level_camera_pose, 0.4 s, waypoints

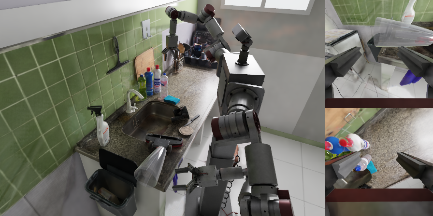R 64 610 1579, -5 100 8, 89 1 46, 82. L 51 812 595, -92 36 14, 16 3 99, 82. Camera 1040, 0 56 83, 100 0 0
R516653645495600508589501546082 L513703399408536514516503599082

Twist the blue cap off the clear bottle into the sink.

R503658617500600501593500537082
